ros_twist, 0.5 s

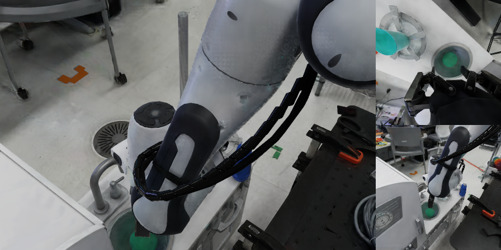R 595 152 54, 10 9 -99, -61 79 2, 81. Camera 257 404 814, 43 -52 -74, -77 -64 0

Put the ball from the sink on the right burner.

twist: {linear: {x: -0.011, y: 0.031, z: -0.018}, angular: {x: 0.00, y: -0.01, z: 0.03}}
gripper: {position: 0.080}
